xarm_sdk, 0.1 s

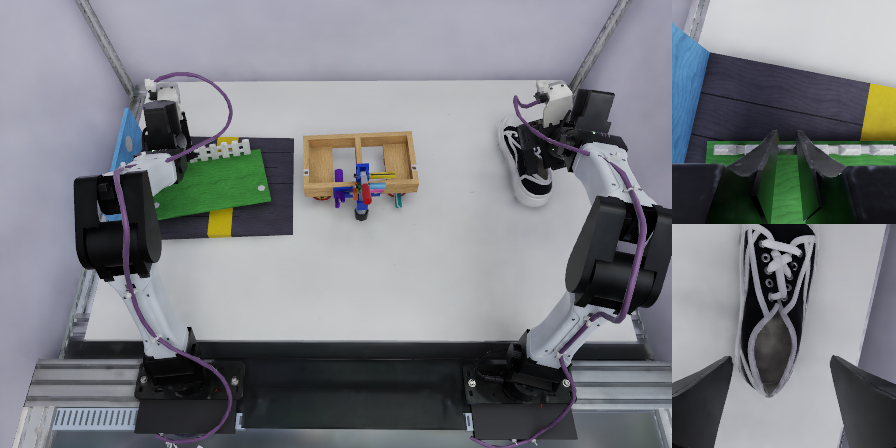R 440 -405 126, 69 -2 -72, 18 -96 21, 82. L 503 394 79, 79 25 -55, 25 -97 -8, 16. Camera -181 12 955, 48 2 -88, 1 -100 -2
right.set_servo_cartesian([440.0, -404.6, 125.8, 164.0, -41.2, 21.6])
right.set_gripper_position(807)
left.set_servo_cartesian([503.2, 394.1, 79.1, -171.4, -56.0, 7.1])
left.set_gripper_position(157)

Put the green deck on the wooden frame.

right.set_servo_cartesian([440.1, -404.6, 126.0, 164.0, -41.2, 21.6])
right.set_gripper_position(814)
left.set_servo_cartesian([509.0, 393.0, 110.1, -172.3, -60.2, 7.2])
left.set_gripper_position(0)
